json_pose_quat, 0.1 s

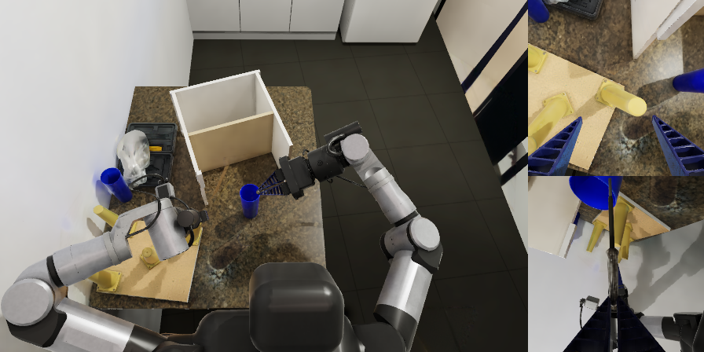R 425 18 281, -16 86 -48, -88 -34 -32, 9. L 366 241 206, 46 5 -89, 30 -95 10, 86. Camera -33 40 1172, 49 -3 -87, -3 -100 2
{"right": {"position": [0.425, 0.018, 0.281], "rotation": [0.394, -0.752, 0.418, 0.323], "gripper": 0.009}, "left": {"position": [0.366, 0.241, 0.206], "rotation": [0.011, 0.959, 0.159, 0.236], "gripper": 0.086}}

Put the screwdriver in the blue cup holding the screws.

{"right": {"position": [0.435, 0.024, 0.289], "rotation": [0.403, -0.720, 0.456, 0.335], "gripper": 0.000}, "left": {"position": [0.371, 0.212, 0.204], "rotation": [0.017, 0.954, 0.115, 0.277], "gripper": 0.091}}
